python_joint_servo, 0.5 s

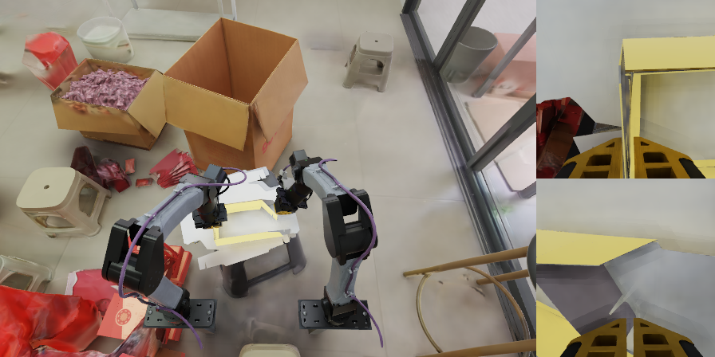R joints 14 108 76 -58 -30 5, 308 -68 574, -13 48 -87, 11 -86 -50, 0. L joints -18 91 62 -61 0 -28, 255 145 579, 0 0 -100, 17 -99 0, 3. Camera -113 -43 1435, 54 1 -84, 1 -100 -1
right.servo_j([0.245, 1.892, 1.323, -1.018, -0.520, 0.090])
right.gripper.move(0.000)
left.servo_j([-0.320, 1.597, 1.088, -1.064, 0.002, -0.490])
left.gripper.move(0.003)

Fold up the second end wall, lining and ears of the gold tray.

right.servo_j([0.334, 1.766, 1.209, -0.934, -0.516, 0.187])
left.gripper.move(0.000)
